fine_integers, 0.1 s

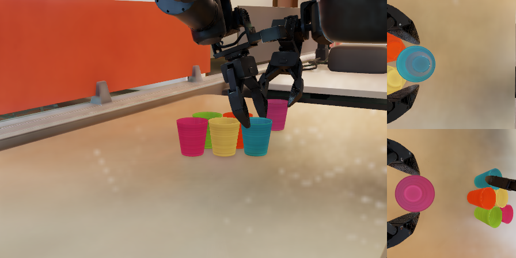R 315 -339 73, 0 56 -83, 100 0 0, 75. L 261 -82 70, -34 1 -94, 1 100 0, 84. Camera -171 922 321, 50 -83 -23, -86 -52 -1
31512,-33929,7254,-18777,-18829,-5771,7478,26095,-8190,7045,-111,-27914,-89,8414

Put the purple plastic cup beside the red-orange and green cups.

32125,-33036,8350,-18619,-18950,-5716,6462,26245,-7732,8518,-65,-27892,-3,8506
